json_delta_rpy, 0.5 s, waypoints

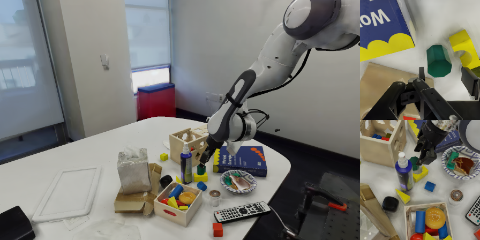R 634 -204 68, 37 6 -93, -17 98 -1, 55. Camera 155 523 610, 60 -71 -36, -77 -64 -3

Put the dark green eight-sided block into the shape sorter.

{"arm": {"position": {"x": 10.2, "y": 1.1, "z": -30.6}, "rotation": {"roll": -0.3, "pitch": 0.3, "yaw": 0.0}, "grip": 0.62}}
